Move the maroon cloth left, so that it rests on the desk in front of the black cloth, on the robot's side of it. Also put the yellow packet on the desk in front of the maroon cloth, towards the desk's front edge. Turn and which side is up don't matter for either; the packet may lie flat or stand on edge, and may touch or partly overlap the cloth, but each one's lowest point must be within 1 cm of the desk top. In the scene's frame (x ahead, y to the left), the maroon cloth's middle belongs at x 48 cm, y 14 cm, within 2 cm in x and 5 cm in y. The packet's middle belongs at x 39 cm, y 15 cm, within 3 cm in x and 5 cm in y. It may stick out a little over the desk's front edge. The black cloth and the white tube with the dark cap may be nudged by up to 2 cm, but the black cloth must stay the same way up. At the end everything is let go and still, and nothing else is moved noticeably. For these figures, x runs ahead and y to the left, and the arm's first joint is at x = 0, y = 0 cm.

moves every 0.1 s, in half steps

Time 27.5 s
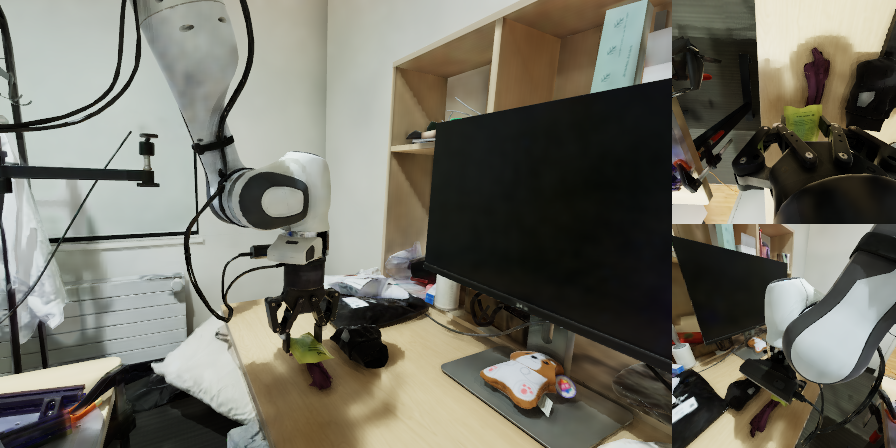C508 R485578396498600498588502548059e426427348

R404510518505506496490
R410518524505504496490
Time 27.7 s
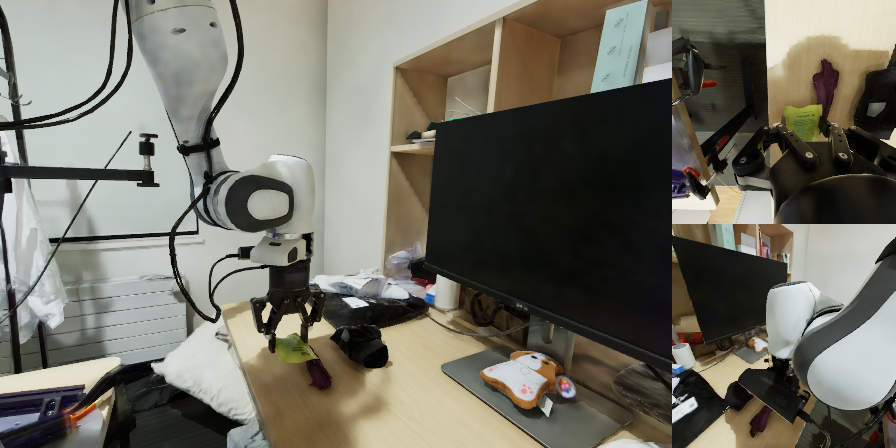C508 R478580398498600498588502547059e424427349

R421530528505504496490
R430540529502504497490
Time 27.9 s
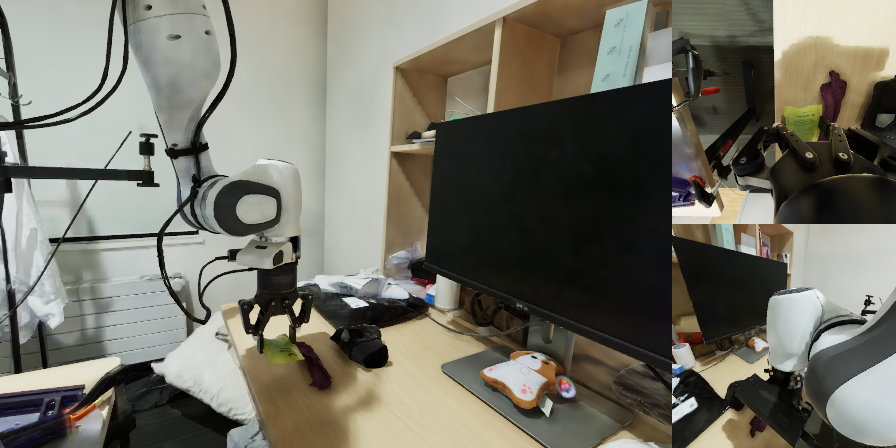C508 R472582400499600499589502546059e423427350

R446550525
R461558521
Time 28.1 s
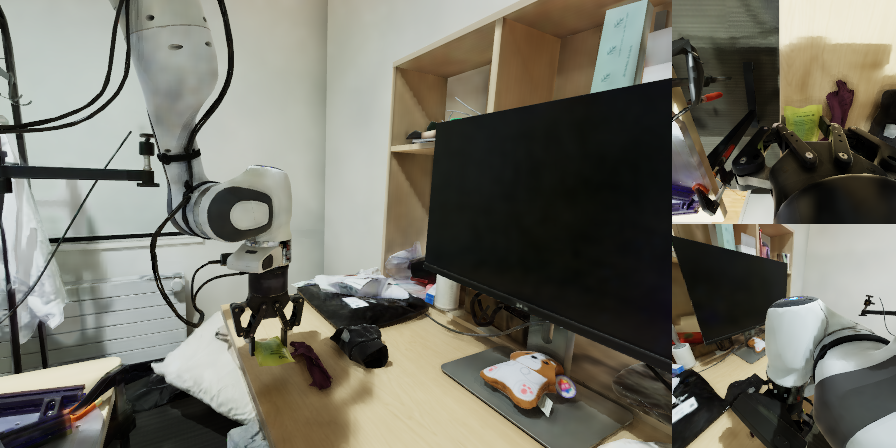C508 R468585402499600498589502545059e424428353

R475558513
R487554509
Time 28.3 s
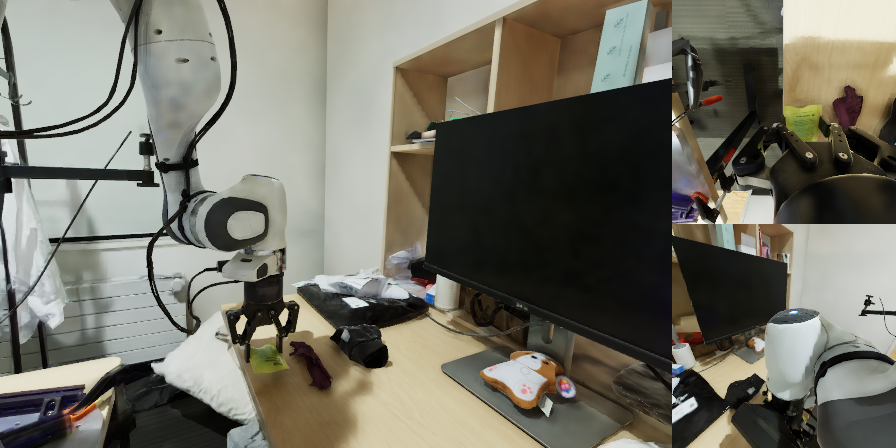C508 R466589403499600498589502545059e425430356

R495542508
R500532507
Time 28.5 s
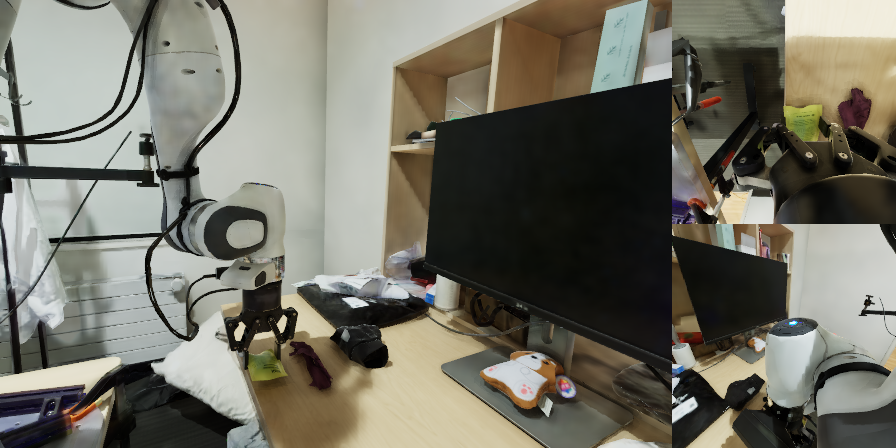C508 R466592403499600498589502545059e427432358

R502518508
R501510506
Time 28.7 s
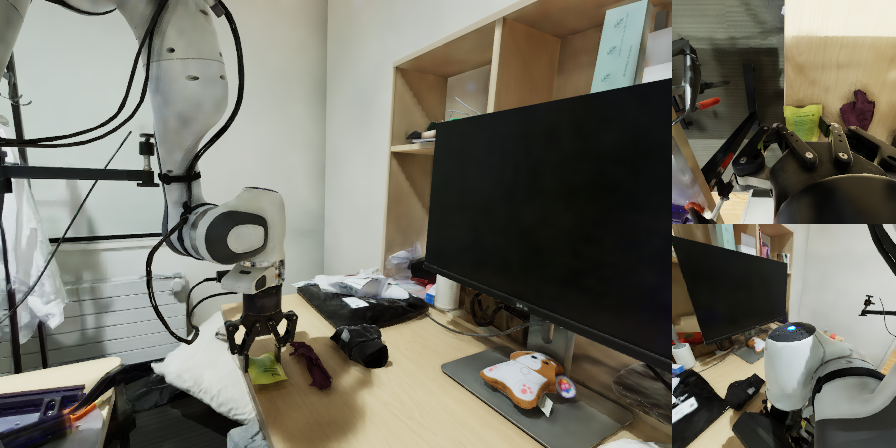C508 R466594404499600498589502545059e428433359

R502502504504500498517
R501500503504500498517
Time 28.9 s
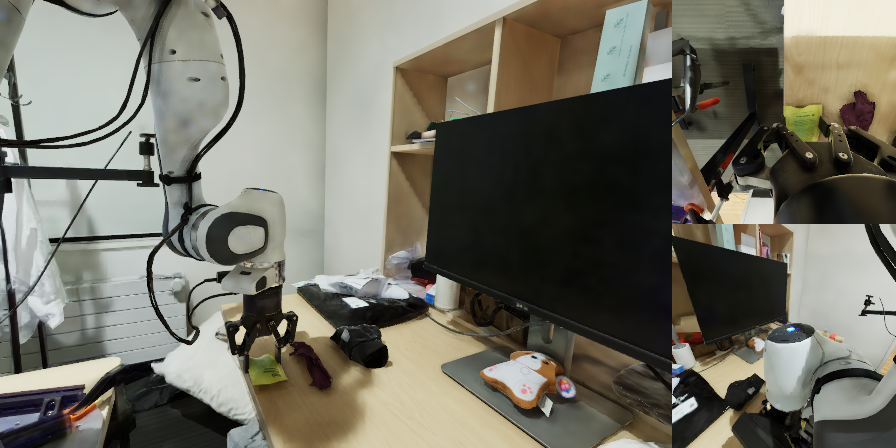C508 R466594404499600498589502545061e428433359

R502500501504500498517
R502500501504500498511
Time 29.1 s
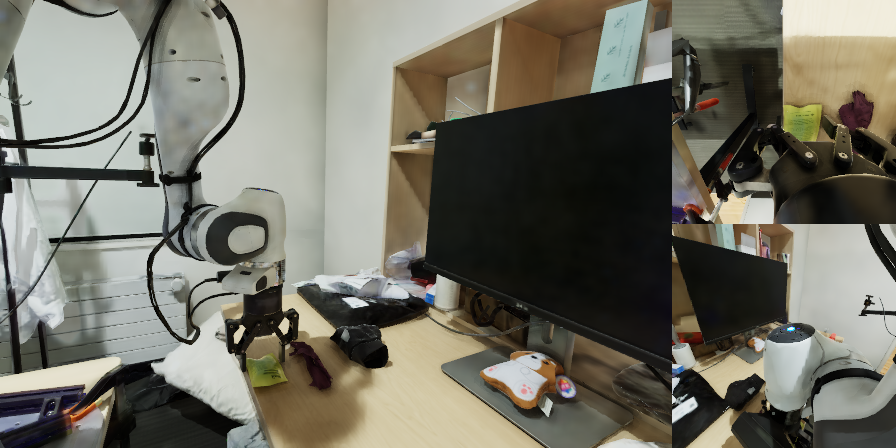C508 R466594404499600499589501545074e428433359

hold
R498502496
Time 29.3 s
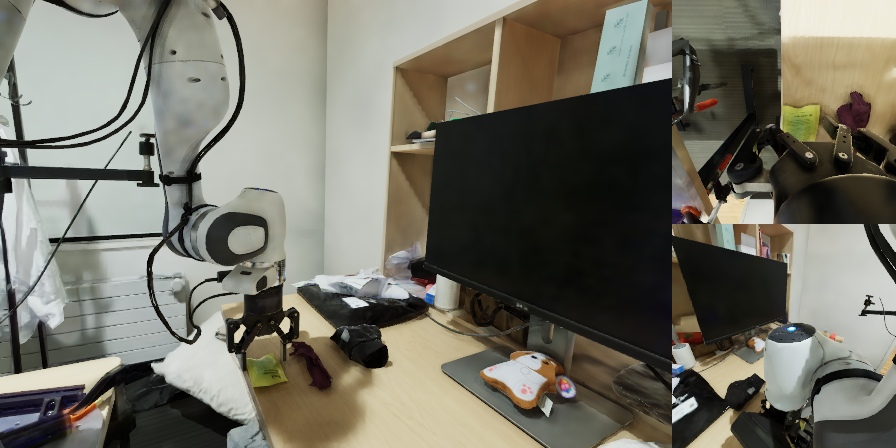C508 R466594405500600499589501545075e429433359

R496500495
R496500495
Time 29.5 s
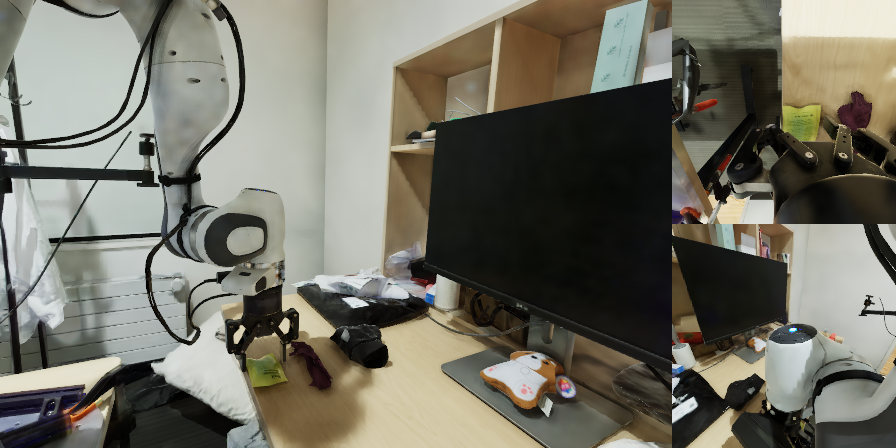C508 R466594404500600500589500545075e429434359

R498498496
hold
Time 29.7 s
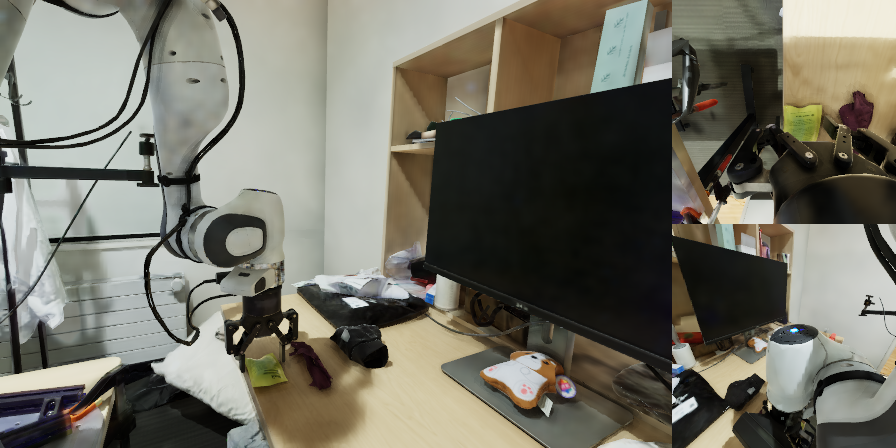C508 R466595404500600500589500545075e429434359

hold
hold
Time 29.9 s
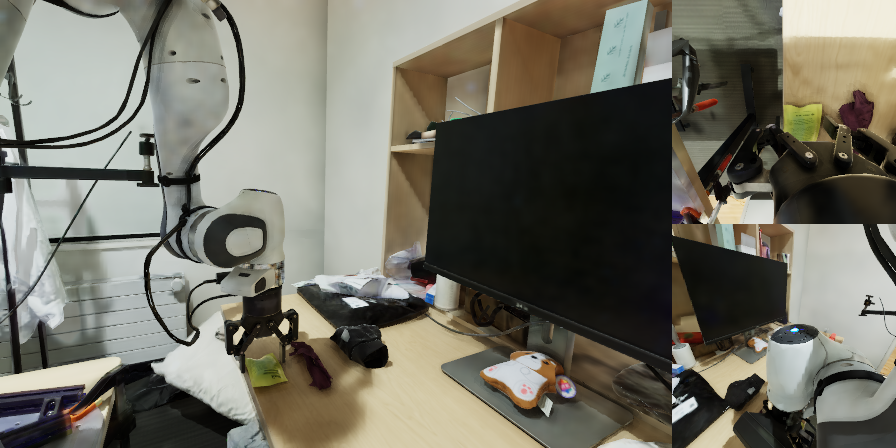C508 R466595404500600500589500545075e429433359

R499474502
R499452502
R497426501
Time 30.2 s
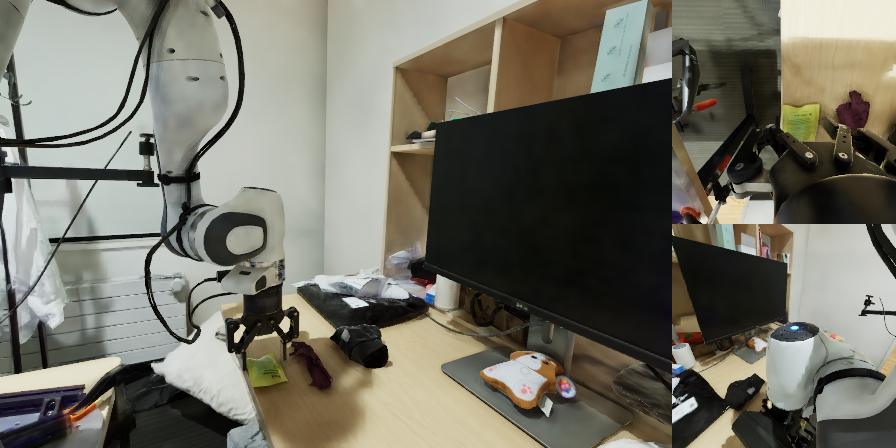C508 R467593405500600500589500545075e428433358

R496406495
R493394493497500501508
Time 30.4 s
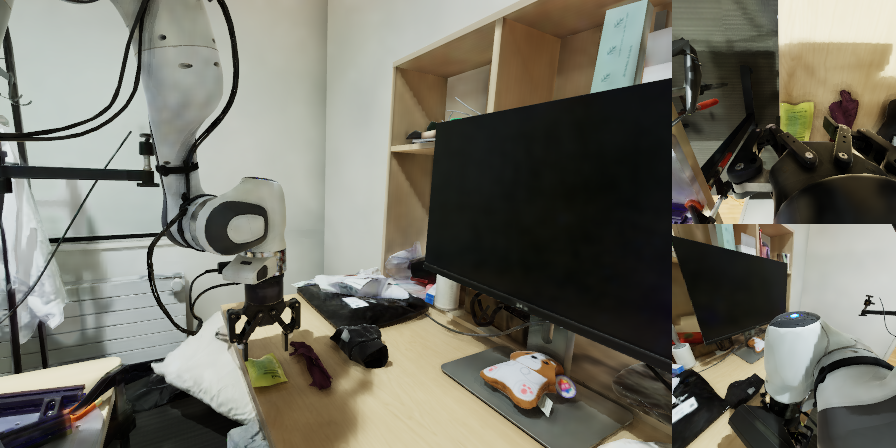C508 R467588405501600501589499545076e425430355

R490390489499500502508
R486400489499500502511
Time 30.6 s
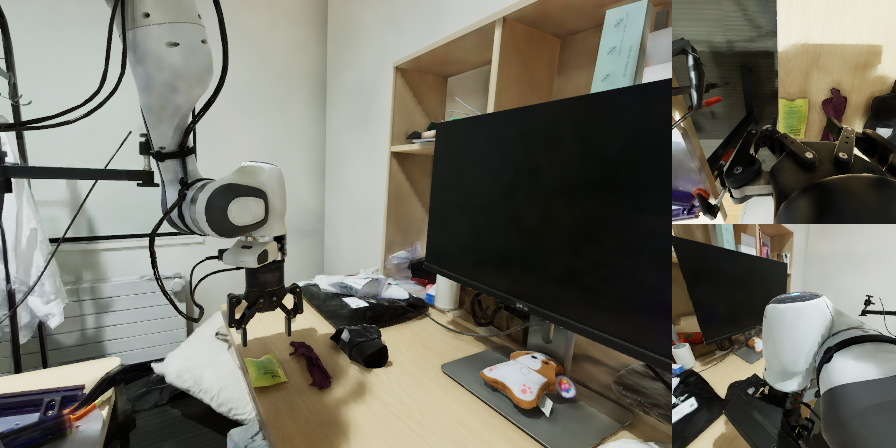C508 R468580405502600501589498545083e421427350

R484410488
R483438489
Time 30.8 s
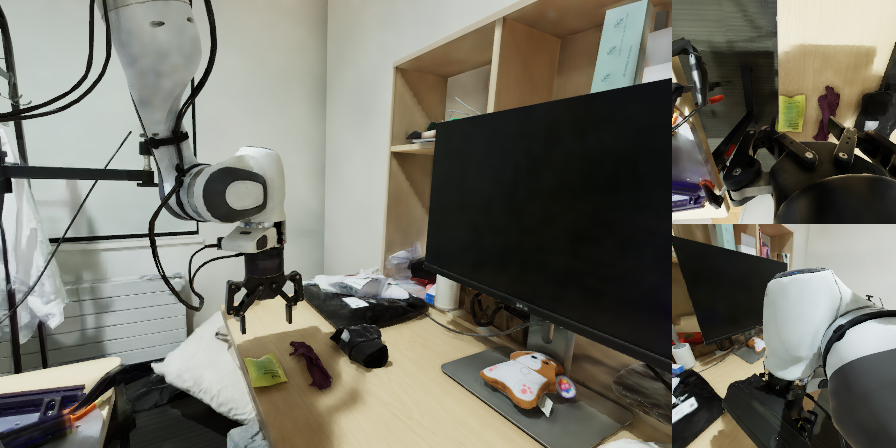C508 R468575405502600500589498545087e417424346

R482462491
R484480492499500506500
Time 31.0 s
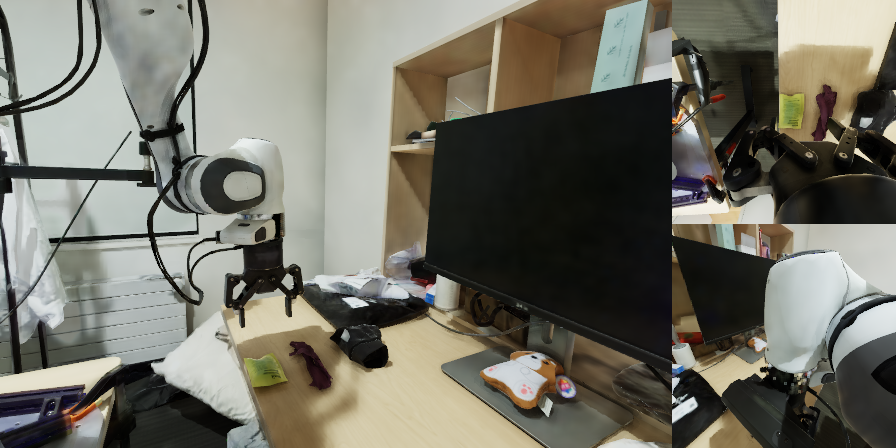C508 R468572405503600501589497545087e415423344

R484490495499500506500
R486492496499500506500
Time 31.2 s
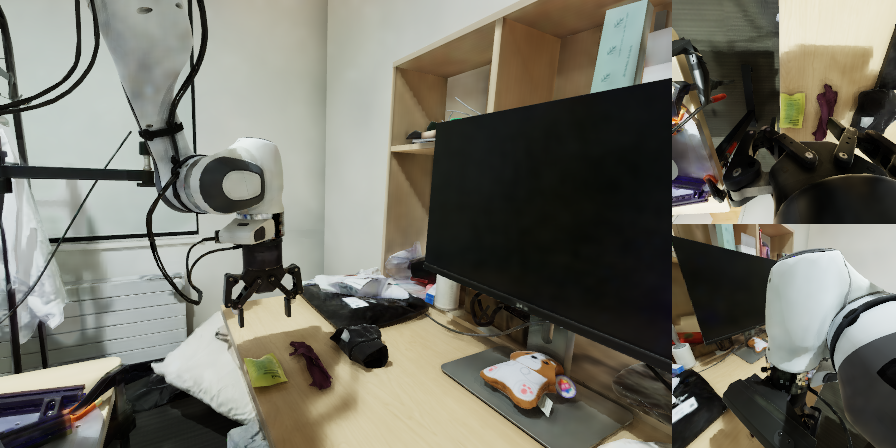C508 R467572404502600500589498545087e414423344

R488492497499500506500
R489492498
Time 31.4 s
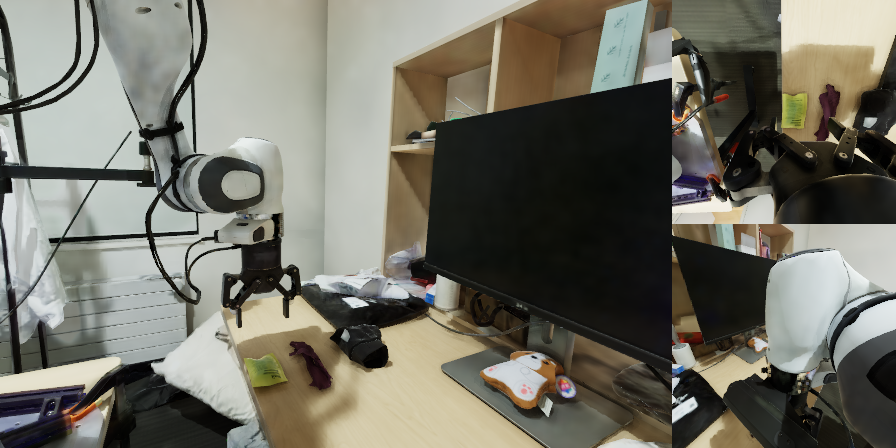C508 R466572404501600500590499544087e414423344

R494492501
R499494502
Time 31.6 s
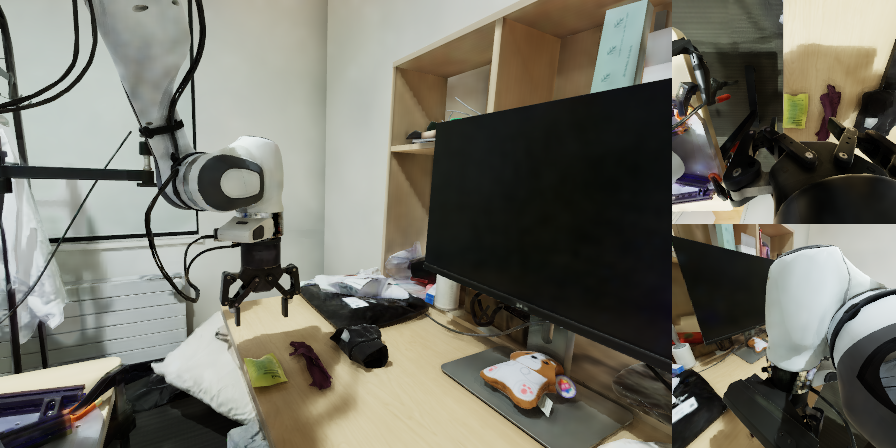C508 R466571404500600500589500545087e414423343

R499496502
hold
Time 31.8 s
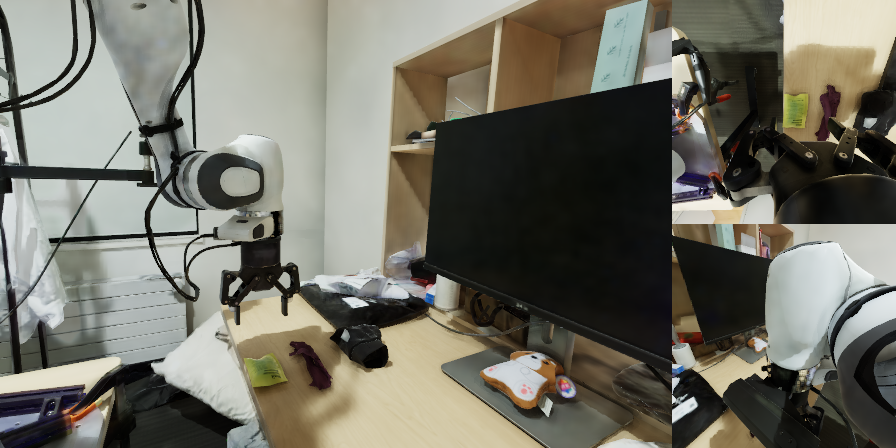C508 R466571404500600500589500545087e413422343

hold
hold
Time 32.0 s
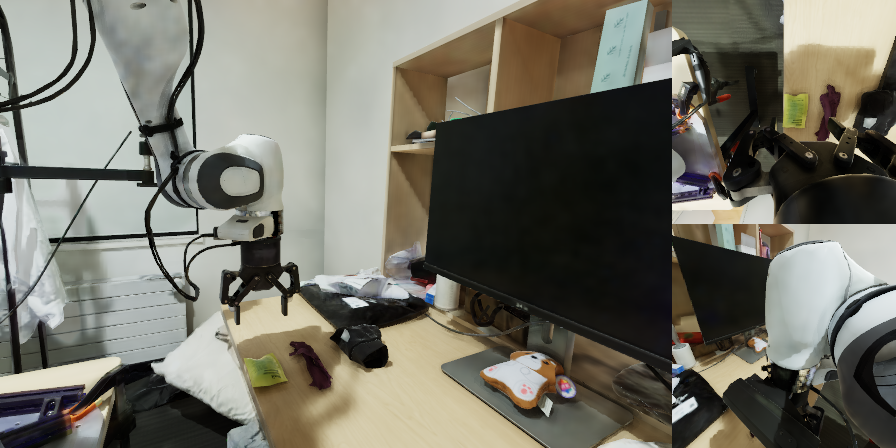C508 R466571404500600500589500545087e413422343

hold
hold
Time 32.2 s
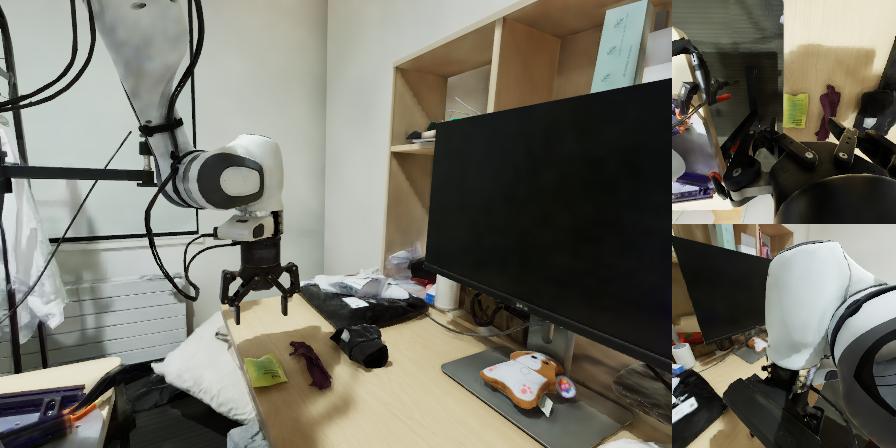C508 R466571404500600500589500545087e413422343

hold
hold
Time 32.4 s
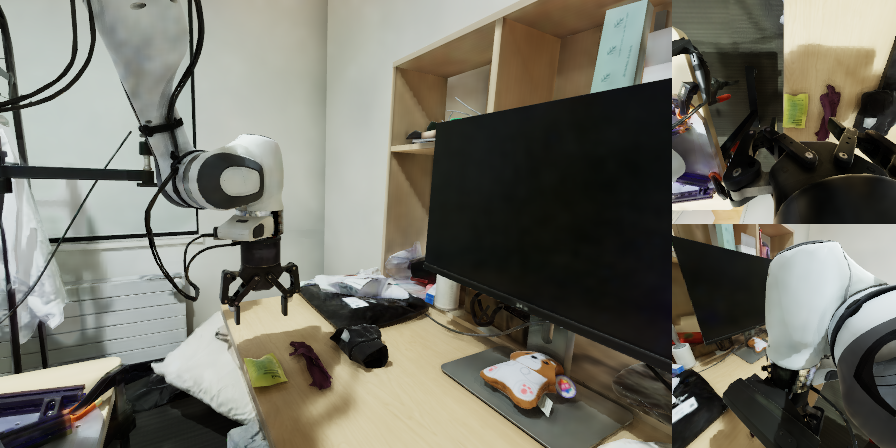C508 R466571404500600500589500545087e413422343

hold
hold
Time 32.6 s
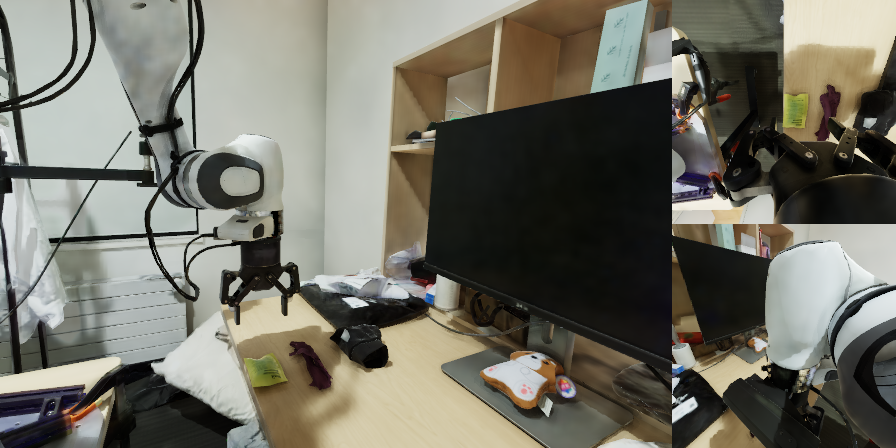C508 R466571404500600500589500545087e413422343

hold
hold
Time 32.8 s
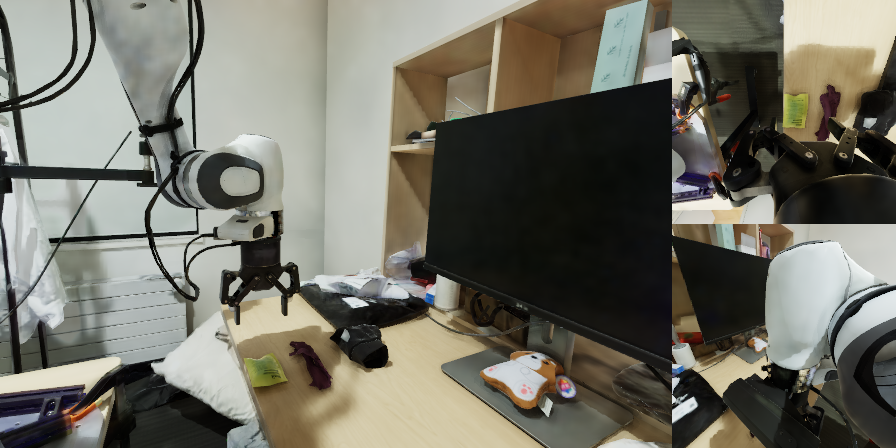C508 R466571404500600500589500545087e413422343

hold
hold
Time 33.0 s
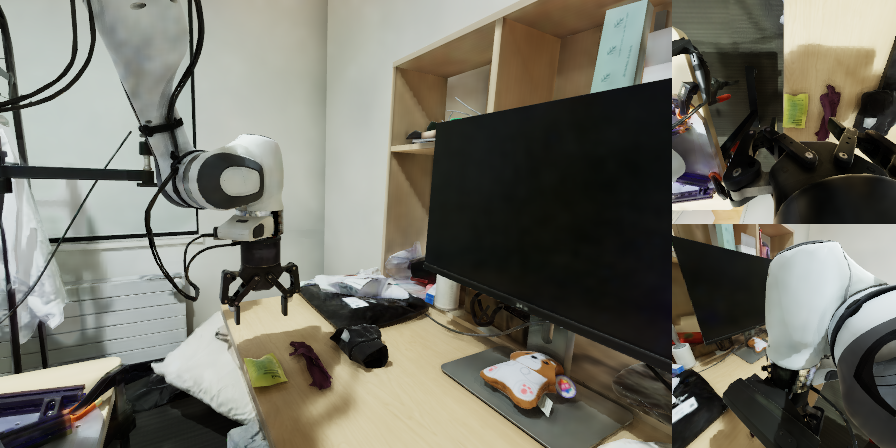C508 R466571404500600500589500545087e413422343

done
